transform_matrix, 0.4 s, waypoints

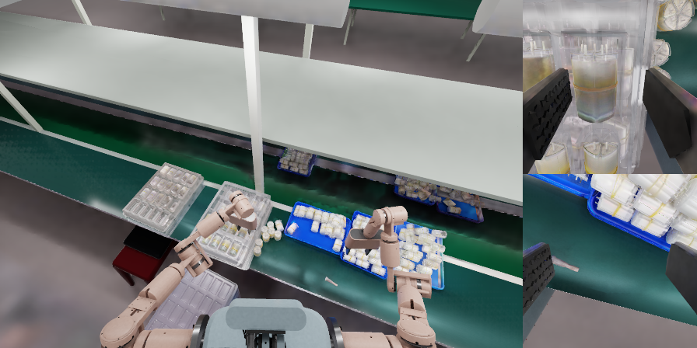R 417 -422 187, -1 -1 -100, -1 -100 1, 82. L 536 120 171, 5 -3 -100, -36 -93 1, 52. Camera -53 -9 1343, 63 3 -77, 2 -100 -3
right matrix: 1.000 -0.009 -0.011 0.417 -0.009 -1.000 -0.013 -0.422 -0.011 0.013 -1.000 0.187; gripper: 0.082
left matrix: 0.933 -0.357 0.048 0.536 -0.356 -0.934 -0.026 0.120 0.054 0.007 -0.999 0.171; gripper: 0.052

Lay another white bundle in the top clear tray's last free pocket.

right matrix: 1.000 -0.009 -0.010 0.417 -0.009 -1.000 -0.013 -0.422 -0.010 0.013 -1.000 0.187
left matrix: 0.880 -0.346 0.325 0.530 -0.324 -0.938 -0.120 0.106 0.346 0.000 -0.938 0.198
